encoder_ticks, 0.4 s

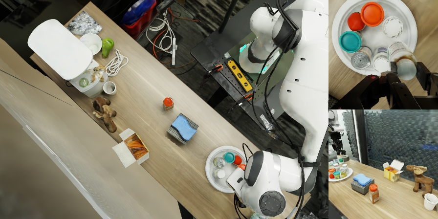R joints 32 22 3 -100 0 120 75, 527 370 185, -3 1 -100, 65 76 -1, 27. Camera 677 96 1165, -12 -15 -98, -78 62 0
2417,2293,2077,909,2044,3413,2902,27

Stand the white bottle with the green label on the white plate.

2429,2314,2070,920,2028,3436,2921,0
